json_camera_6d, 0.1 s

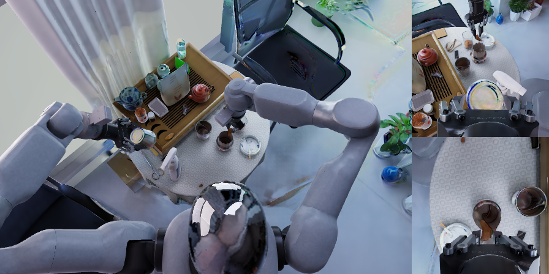R 101 -28 1257, -3 36 93, -68 -69 25, 22. L -211 4 1040, 54 15 83, 25 91 -34, 70. Camera 1311, 2 -35 -94
{"right": {"position": [0.101, -0.028, 1.257], "rotation": [-0.732, 0.630, -0.260, -0.681, -0.690, 0.245], "gripper": 0.022}, "left": {"position": [-0.211, 0.004, 1.040], "rotation": [0.802, -0.391, -0.452, 0.254, 0.907, -0.335], "gripper": 0.070}}

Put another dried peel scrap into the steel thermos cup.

{"right": {"position": [0.093, -0.024, 1.256], "rotation": [-0.729, 0.631, -0.264, -0.683, -0.689, 0.242], "gripper": 0.000}, "left": {"position": [-0.211, 0.004, 1.040], "rotation": [0.802, -0.391, -0.451, 0.254, 0.907, -0.335], "gripper": 0.050}}
